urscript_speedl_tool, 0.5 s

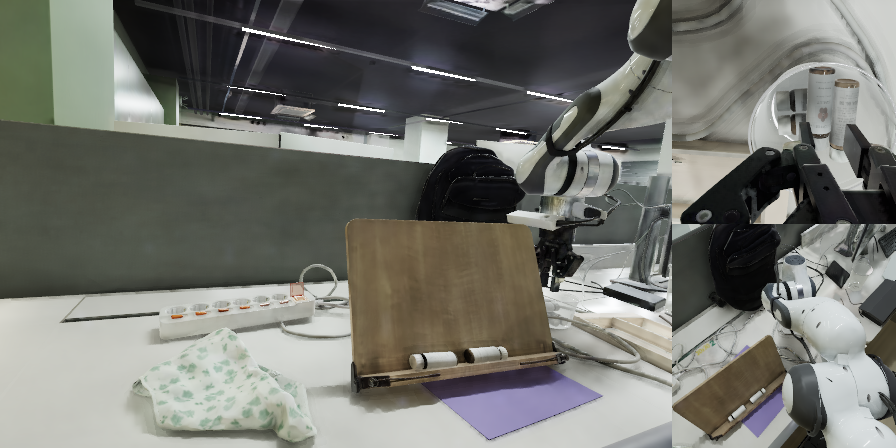R 545 212 800, 0 100 0, -23 0 97, 30. Camera 308, 1 12 99, 100 -7 0

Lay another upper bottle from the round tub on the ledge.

speedl(in_tool([0.005, -0.002, 0.077, 0.01, 0.00, -0.11]), a=5)
rq_move(168)
